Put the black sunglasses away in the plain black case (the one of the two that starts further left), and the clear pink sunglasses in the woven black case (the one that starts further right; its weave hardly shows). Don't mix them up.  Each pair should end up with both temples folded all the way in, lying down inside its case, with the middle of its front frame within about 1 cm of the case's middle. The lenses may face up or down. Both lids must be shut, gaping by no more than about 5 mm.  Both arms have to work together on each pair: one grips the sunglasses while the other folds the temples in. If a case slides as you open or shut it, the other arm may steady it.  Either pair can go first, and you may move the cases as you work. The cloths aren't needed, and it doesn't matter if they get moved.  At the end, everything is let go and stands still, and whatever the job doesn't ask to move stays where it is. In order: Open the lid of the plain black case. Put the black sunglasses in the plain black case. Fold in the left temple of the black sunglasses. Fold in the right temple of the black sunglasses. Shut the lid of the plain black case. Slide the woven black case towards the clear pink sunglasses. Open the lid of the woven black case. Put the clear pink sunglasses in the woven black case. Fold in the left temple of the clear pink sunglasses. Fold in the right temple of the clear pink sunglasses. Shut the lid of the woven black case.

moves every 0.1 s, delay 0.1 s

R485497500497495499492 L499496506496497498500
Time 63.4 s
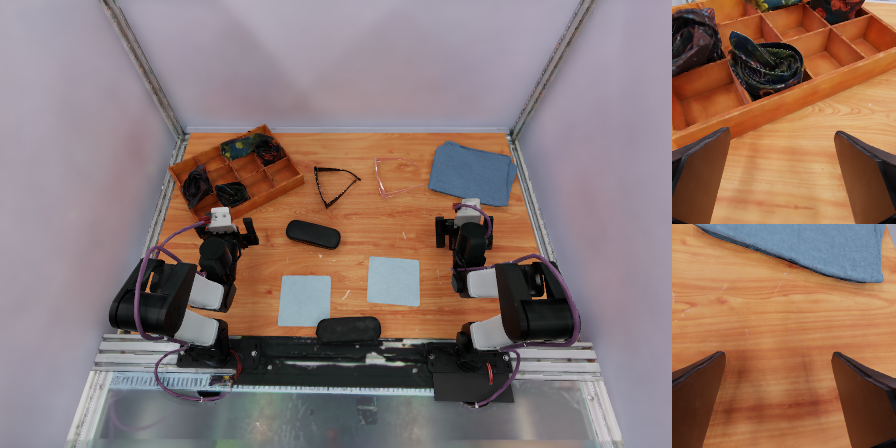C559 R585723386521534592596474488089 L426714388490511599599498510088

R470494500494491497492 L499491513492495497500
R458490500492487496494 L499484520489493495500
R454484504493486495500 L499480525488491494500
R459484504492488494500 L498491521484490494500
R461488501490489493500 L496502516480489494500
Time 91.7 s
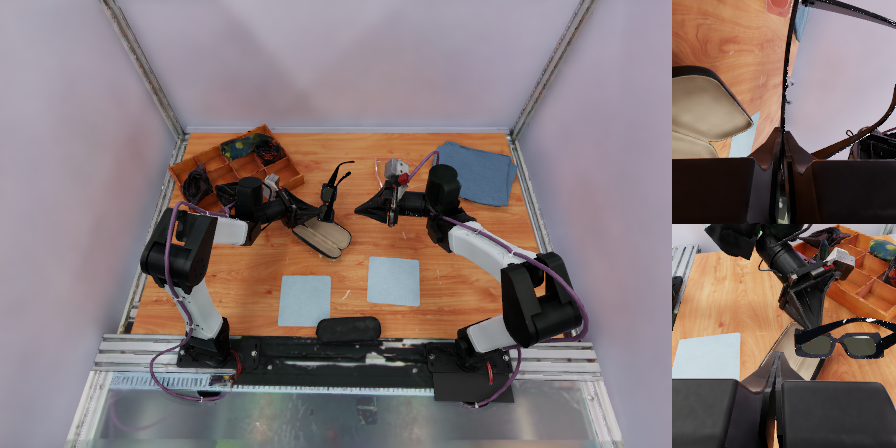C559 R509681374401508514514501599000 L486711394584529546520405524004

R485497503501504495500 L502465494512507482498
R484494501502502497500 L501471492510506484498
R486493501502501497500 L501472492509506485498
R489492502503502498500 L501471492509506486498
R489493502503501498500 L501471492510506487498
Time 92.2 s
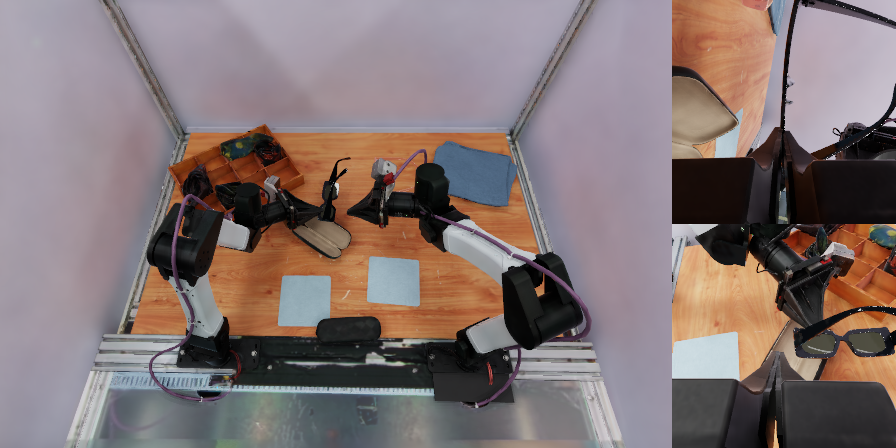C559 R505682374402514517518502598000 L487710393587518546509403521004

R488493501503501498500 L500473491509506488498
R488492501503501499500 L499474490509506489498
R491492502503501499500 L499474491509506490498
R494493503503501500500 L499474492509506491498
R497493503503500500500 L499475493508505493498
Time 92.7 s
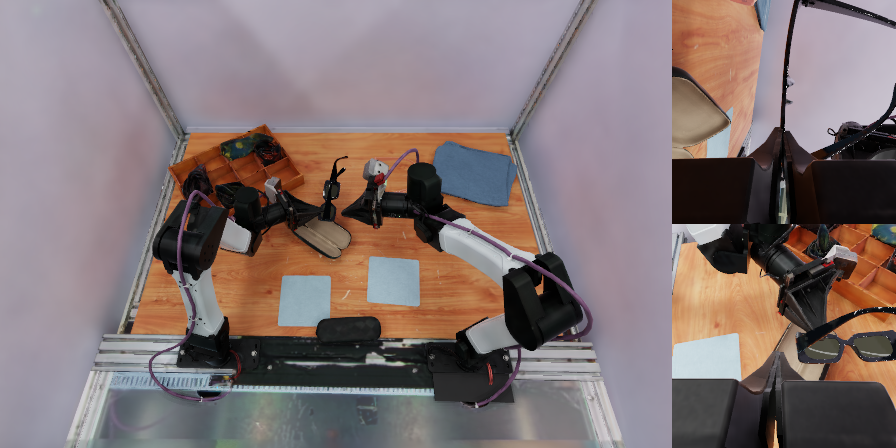C559 R502682374403517518519503598000 L487709393588512545504402519004

R497492503504500501500 L499476493508505494498
R496492503504499501500 L499478493507505494498
R496491503504499501500 L499479494508504495498
R496492502504499501500 L499481495507503496498
R497495501 L500485496507502497498
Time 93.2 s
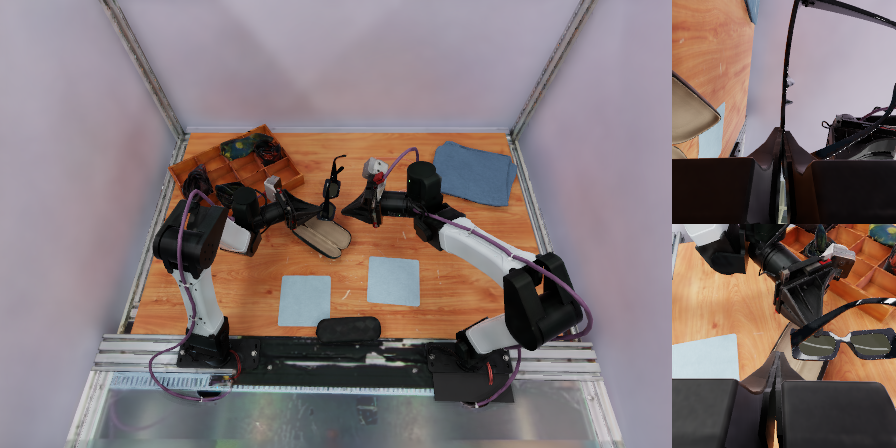C559 R501680374403516519519500598000 L487706391590508542500401517004

L500488498506501498498
L500491500505500499498
L500494501503500500498
L500496501
L500498502
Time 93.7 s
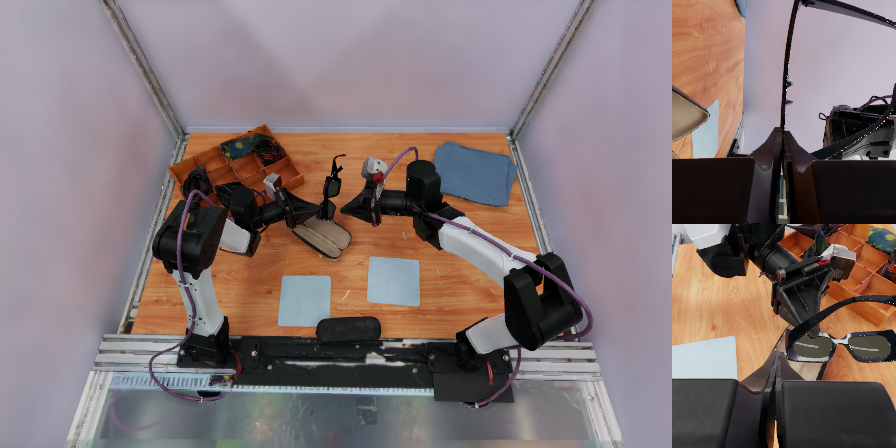C559 R501680374403516518518499598000 L487703391591504541498401512004

hold
L500502502
L500503502
L500503502
L500502502
L500502502
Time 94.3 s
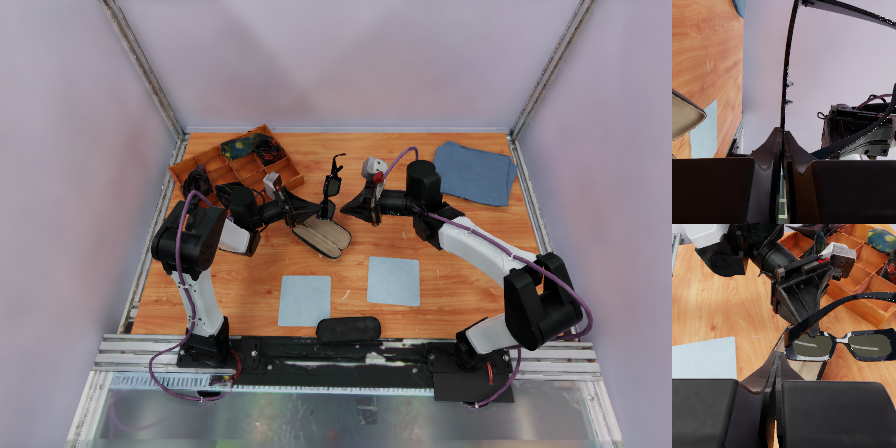C559 R501680374403515518518499598000 L487702391591504541498401512004

hold
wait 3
L500499502
L500499502
R485500498 L500499502
R470500496499501501500
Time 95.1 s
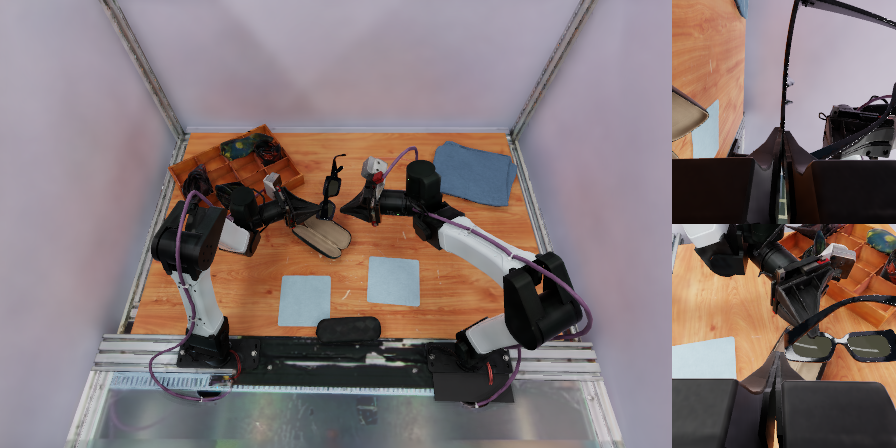C559 R501680374403515518518499598000 L487703391591504541499401512004

R471499497
R468496503
R468491511499504501500
R473489513500504501500
R485490518500503501500
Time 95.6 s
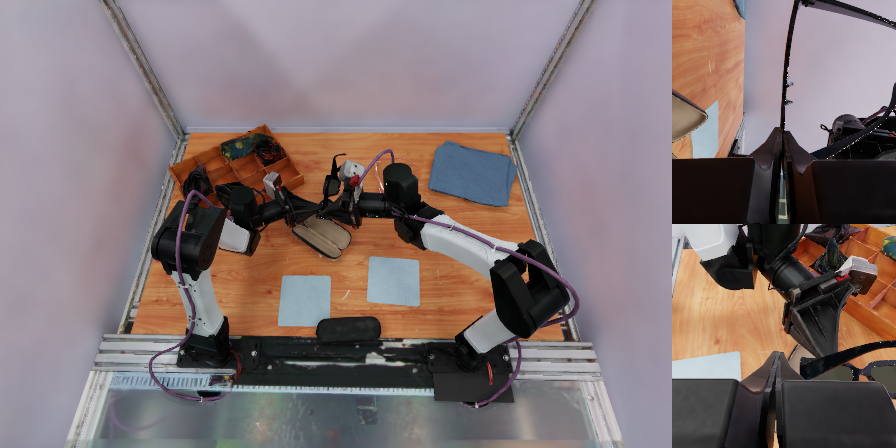C559 R486680374403516516516499599000 L487702391591504541499401512004

R500492523499503501500
R507496534499503501500
R511501542498503500500
R511513540
R508520535497499500500
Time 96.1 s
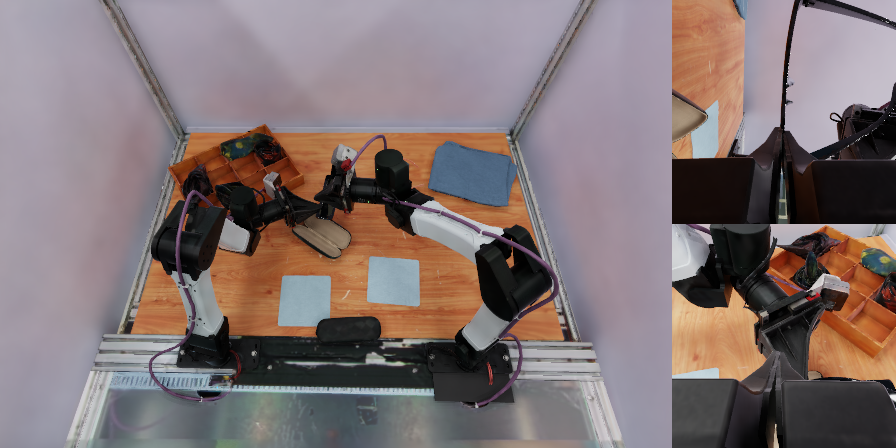C559 R486680387403515521521499598000 L487702391591504541499401512004

R506528525498497500500
R503529519500497501500
R501524513502497501500
R501518509503498502500
R502509505503498502500
